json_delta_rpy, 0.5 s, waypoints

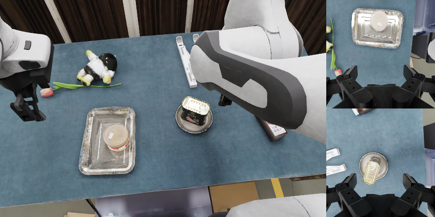R 365 -215 255, 2 -1 -100, -98 19 -2, 85. L 332 250 324, 1 -2 -100, -100 -2 -1, 85. Camera 4 -16 824, 49 -4 -87, -10 -100 -1

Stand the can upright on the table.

{"right": {"position": {"x": 47.2, "y": 48.6, "z": -154.8}, "rotation": {"roll": 0.9, "pitch": 1.7, "yaw": -18.6}}}
